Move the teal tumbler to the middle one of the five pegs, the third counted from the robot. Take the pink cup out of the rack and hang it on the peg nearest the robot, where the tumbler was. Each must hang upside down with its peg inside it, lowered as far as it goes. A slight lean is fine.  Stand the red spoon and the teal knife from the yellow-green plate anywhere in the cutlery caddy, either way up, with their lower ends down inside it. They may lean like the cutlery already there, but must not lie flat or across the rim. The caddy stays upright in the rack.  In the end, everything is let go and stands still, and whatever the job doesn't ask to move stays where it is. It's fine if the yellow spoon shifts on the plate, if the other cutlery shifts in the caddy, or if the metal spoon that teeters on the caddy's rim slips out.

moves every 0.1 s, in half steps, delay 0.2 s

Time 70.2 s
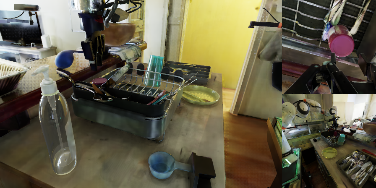C526 R463549393502600504485504401042e578479357

hold
hold
hold
hold
hold
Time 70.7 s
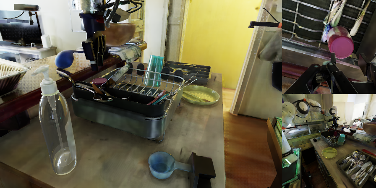C526 R464549393502600503485504401042e578479357

R499512502502500501531
R499524502500500503531
R501544506500500503529
R503556507500500503520
R504546505500498503511
R502544504
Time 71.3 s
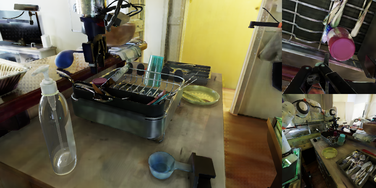C526 R464552393502600503484503401066e578478357

R500536503
R500534503
R498528503
R498524503
R496520505
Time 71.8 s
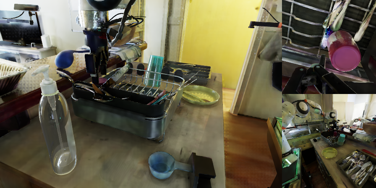C526 R465561394502600503484503401073e578478357

R494518505
R494518505
R494518505
R493520507
R493516507
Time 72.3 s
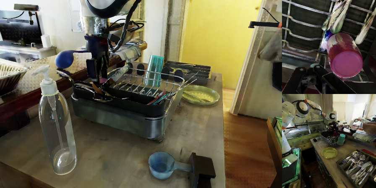C526 R466564394502600502484503401073e578478357

R491510506
R490506507
R490504507
R490504507
R490504507
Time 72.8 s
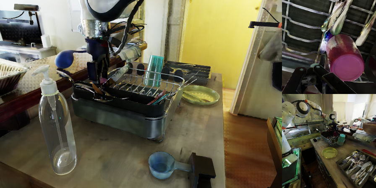C526 R466566394502600502484503401073e578479357

R491504506
R494504505
R495504504
R496504505
R496504505
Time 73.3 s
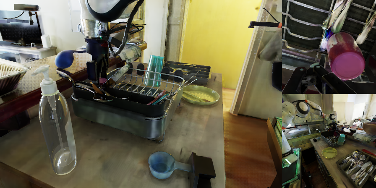C526 R465566394501600503485503401073e578479357

R498502503
R498502503
hold
hold
R497498500
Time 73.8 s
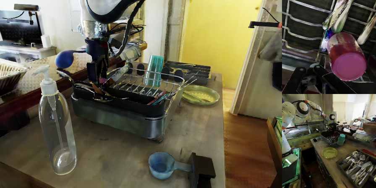C526 R465567394501600503485503401073e578479357

R497498500
R496498499
hold
hold
hold
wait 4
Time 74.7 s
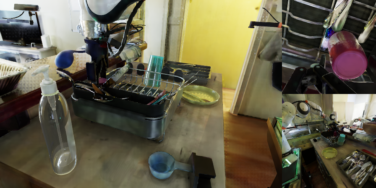C526 R464567395500600503485504401073e578479357

hold
R504498498500502500460
R504498498500502500460
R504498498500502500460
R504500498500502500460
R504500498500502500460
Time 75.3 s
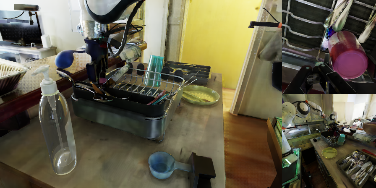C526 R464567395500600504485504401059e578479357

R504500498500502500460
R502500497498502499460
R502500497
R502500497
R504500498
R504500498
R504500498
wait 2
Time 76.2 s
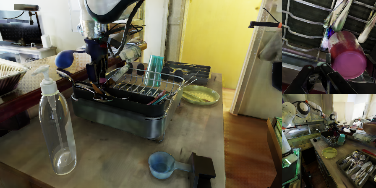C526 R464567395500600503485503401057e578479357

hold
R503474500
R503448500
R506402502
R510364507
R545360520499498504490
R579374535
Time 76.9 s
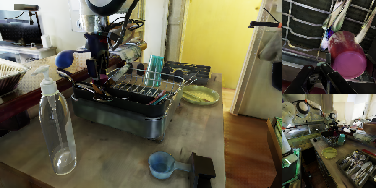C526 R466561394502600502484503401057e579477357

R603416542
R617450543499496502490
R619474537499494502490
R587488526502492504490
R583490525504490505490
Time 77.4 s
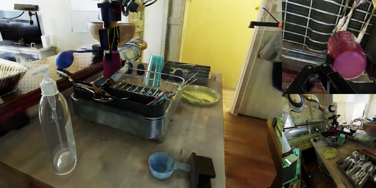C526 R478542399501600500481500402057e589465358

R582488527505490506490
R590484533504490508490
R572484530504490508490
R577480533504490508490
R577480536504490508490
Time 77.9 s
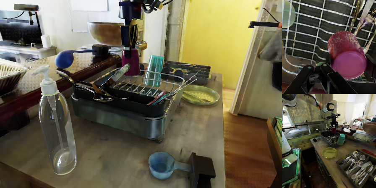C526 R493540403502600497481498402057e601455358

R586482542506492509490
R567484536507492507490
R571486539507492507490
R571488542506490509490
R578490549506490509490
